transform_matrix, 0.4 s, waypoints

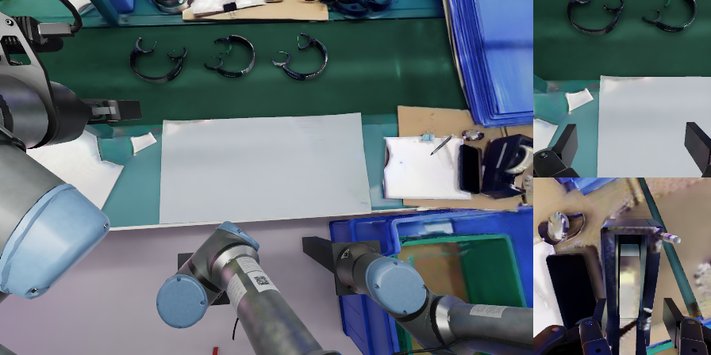R 318 -787 168, 0 0 -100, -41 -91 0, 50. L 373 314 403, 46 0 -89, 1 -100 0, 88. Camera 170 65 789, 18 -4 -98, -6 -100 3
right matrix: 0.912 -0.409 0.001 0.318 -0.409 -0.912 0.005 -0.787 -0.001 -0.005 -1.000 0.168; gripper: 0.050
left matrix: 0.889 0.005 0.459 0.373 0.005 -1.000 0.002 0.314 0.459 0.000 -0.889 0.403; gripper: 0.088

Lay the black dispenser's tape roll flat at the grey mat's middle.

right matrix: 0.907 -0.422 0.001 0.320 -0.422 -0.907 0.005 -0.785 -0.001 -0.005 -1.000 0.116; gripper: 0.046
left matrix: 0.889 0.004 0.459 0.373 0.004 -1.000 0.001 0.314 0.459 0.001 -0.889 0.403
